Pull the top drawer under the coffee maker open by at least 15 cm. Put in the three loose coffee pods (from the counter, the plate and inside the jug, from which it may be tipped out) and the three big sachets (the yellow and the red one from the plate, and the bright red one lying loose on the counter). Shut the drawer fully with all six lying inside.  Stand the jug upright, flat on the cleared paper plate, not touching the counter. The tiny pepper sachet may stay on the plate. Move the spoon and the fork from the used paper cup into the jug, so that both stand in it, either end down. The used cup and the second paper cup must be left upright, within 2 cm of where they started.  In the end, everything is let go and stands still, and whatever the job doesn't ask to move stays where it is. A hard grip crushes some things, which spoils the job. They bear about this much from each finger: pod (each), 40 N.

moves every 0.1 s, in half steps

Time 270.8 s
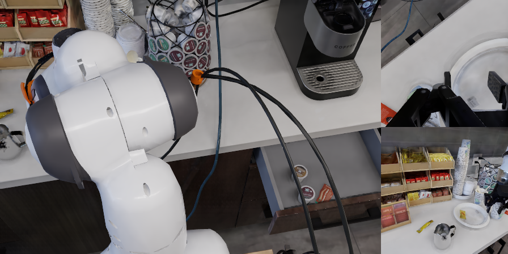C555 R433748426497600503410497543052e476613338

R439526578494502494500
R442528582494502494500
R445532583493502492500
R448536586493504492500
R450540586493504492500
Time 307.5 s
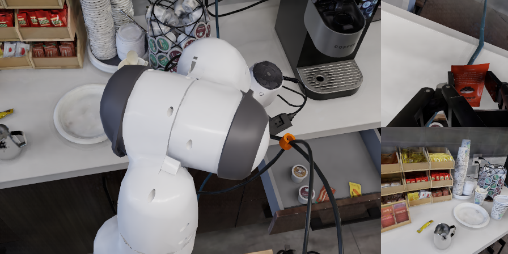C555 R529754426485596526416502445044e499613336

R583510469499478504490
R583516471499478504490
R583522471497478505490
R584524473497478505490
R582526476497478505490
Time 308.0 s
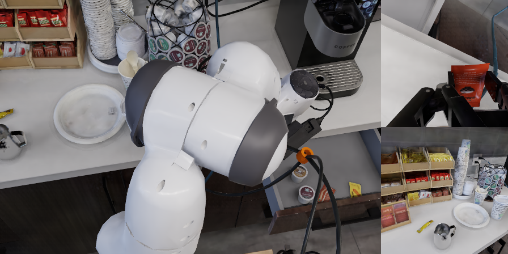C555 R546757420483596524423502437044e506615337

R585528477499478504490
R585530477499476504490
R583530477500476506490
R584530479498476507490
R586530481498478507490
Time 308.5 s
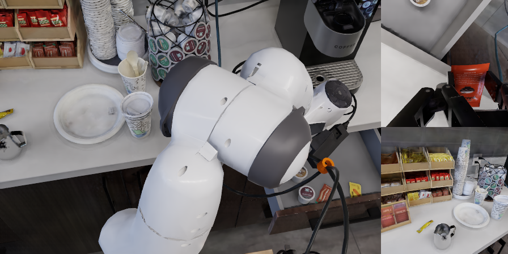C555 R563762415480596521431501428044e516620341

R584530481499478504490
R585532483500478506490
R585534483500478506490
R584534486500478506490
R587538489500478506490
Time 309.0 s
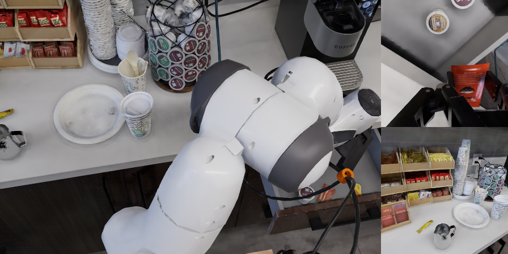C555 R579768412478596518439501421044e526627344

R585542491500478506490
R584542494500478506490
R582548501500478506490
R582552505500478506490
R580554508500478506490
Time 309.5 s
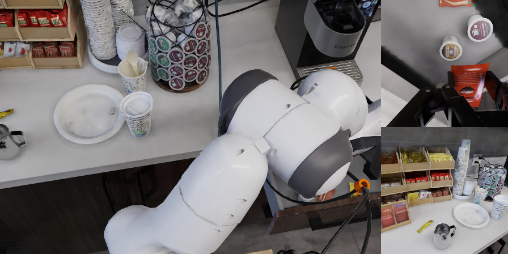C555 R595776410476596515448501414044e536637347

R578560515500478506490
R576564520500478506490
R573566525500478506490
R569570530500478506490
R565572534500478506490
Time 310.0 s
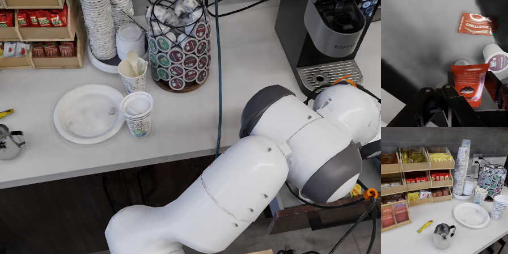C555 R607788413474596511459500409044e546653351

R564574534502480506490
R560578537502484506490
R554580537502490506490
R550576537502494506490
R537558530502496506490
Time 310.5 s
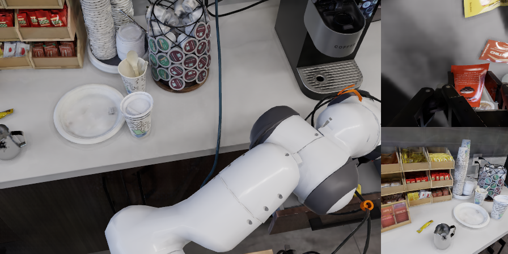C555 R616802419473596510465500406044e551673355

R525552526
R515544520
R507538517
R502534514
R501526510
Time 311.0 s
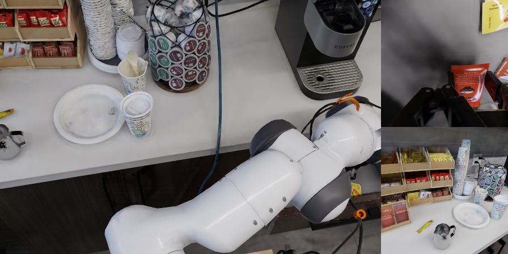C555 R619811421473596510466500406044e553685356

R501520508
R500516506
R498514507
R497514505
R497512505
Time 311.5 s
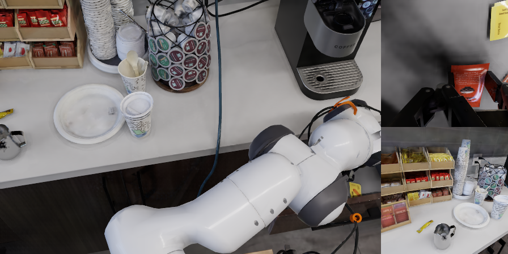C555 R619815422473596510466500406044e552690356

R497506505
R497502503
R497496503
R496494501
R496494501
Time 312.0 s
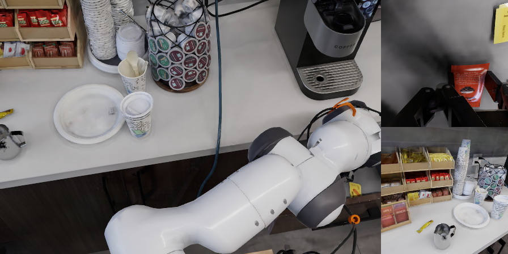C555 R619816423473596510467500406044e552692356

R496494499
R498494501
hold
hold
hold
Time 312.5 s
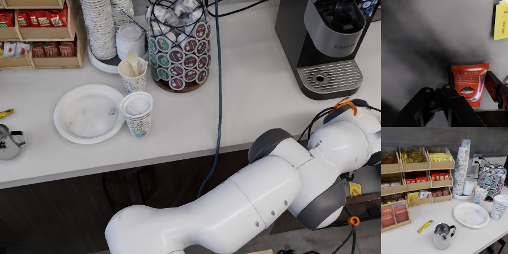C555 R619815423471595510466499406044e553693356

hold
hold
hold
hold
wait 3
R499500498499500498524
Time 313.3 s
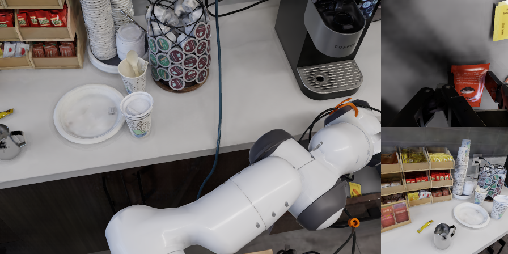C555 R619815423471595510466500406045e553693356

R499500498499500498524
R499500498499500498524
R499500498499500498517
R500500500499500498509
hold
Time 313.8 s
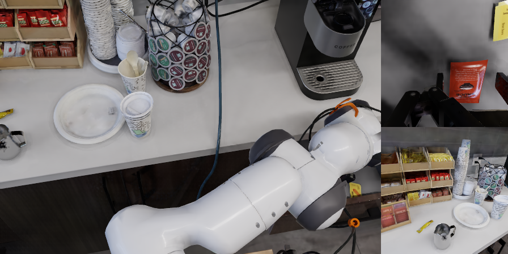C555 R619815423471595510466500406069e553693356

hold
hold
hold
hold
hold
R499496498
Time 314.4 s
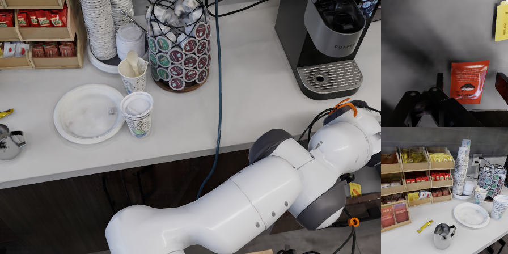C555 R619816423471595510466500406069e553692356

R493454485494508502500
R485412473489516504500
R453388452478526505500
R422380435473534507500
R402398431473534507500
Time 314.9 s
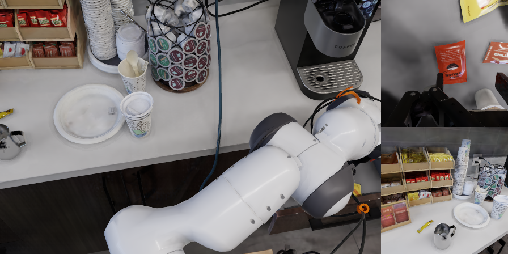C555 R615802418471596505454491412069e551677356

R396418431475534506500
R397434434477532505500
R421456450485524505500
R423460457487522504500
R423460464487524504500
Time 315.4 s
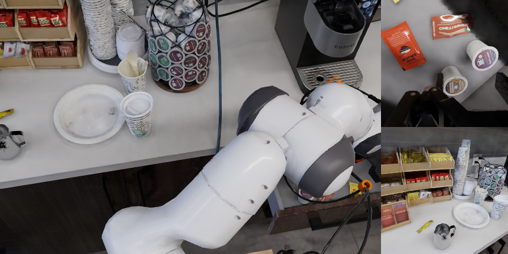C555 R600792408468595496441477423069e544656356

R417456464485528505500
R434462477490522503500
R431460480490522501500
R427460482488524502500
R417458478486528502500
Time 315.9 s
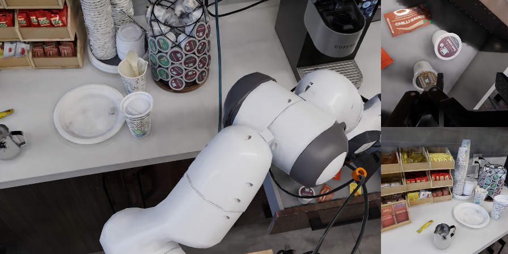C555 R587786401466593491431468435069e537645355

R435464487490522503500
R432464490490522503500
R426464492489524504500
R415464490486528502500
R432470497490522503500
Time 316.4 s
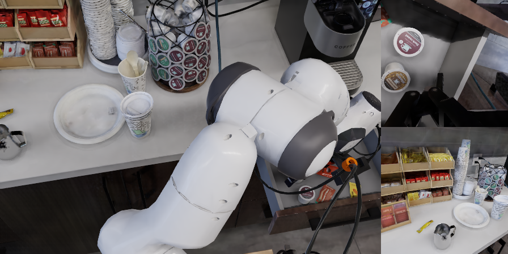C555 R574781397463592486423461450069e531637353

R427468501489522504500
R423468504489524504500
R413466503487526504500
R428470506489520504500
R425470509489522504500
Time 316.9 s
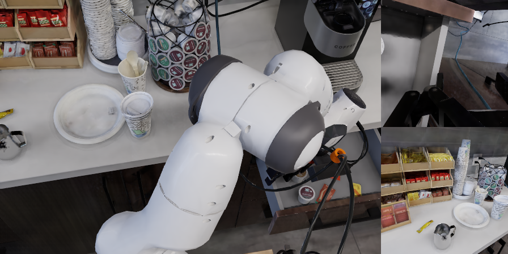C555 R560777395460590483417457464069e524631352

R420468513487524506500
R410468514485528507500
R428472513489522506500
R423470516487522506500
R420470518487524506500
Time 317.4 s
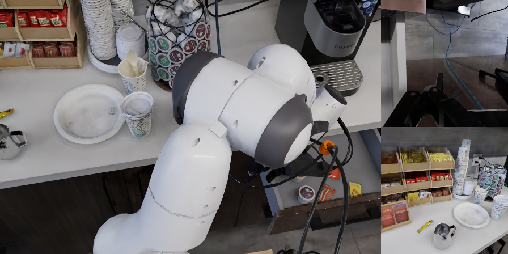C555 R546775395457588480414453481069e518627351

R408468521483528507500
R425472522488522508500
R421470523488522508500
R418470524488524508500
R406468526485526507500
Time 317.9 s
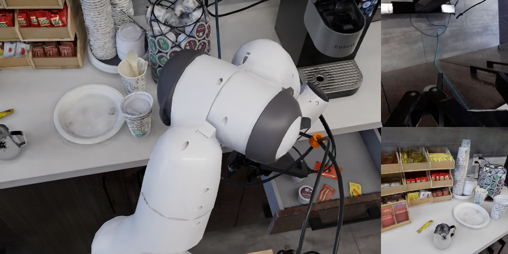C555 R532772395452585479413451499069e513624351

R424472525490520507500
R420470526488522508500
R416468525486524509500
R406466526483528507500
R424470526487522506500
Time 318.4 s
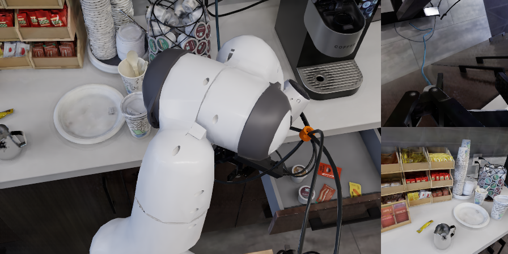C555 R517770396448582477415450517069e509622350

R419468524487522506500
R415466523488524508500
R404462522484526509500
R423466523488520508500
R419464522488522508500
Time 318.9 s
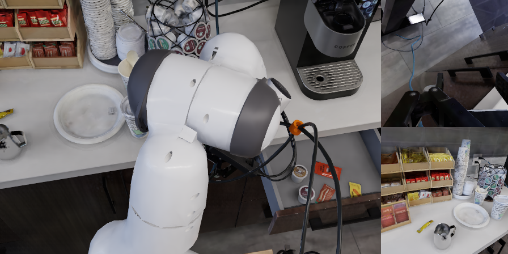C555 R503767397443579477419451533069e504620348

R414462521488524508500
R403458519484528509500
R422462519488522508500
R420460518487522506500
R415458517487524506500
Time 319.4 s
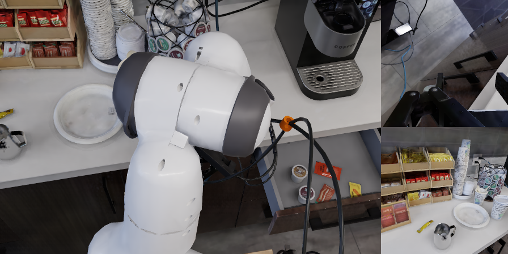C555 R489764396438576478426454549069e500617346

R402454517483526507500
R421460517490520507500
R418458518488522508500
R415456517488524508500
R405454518483528507500
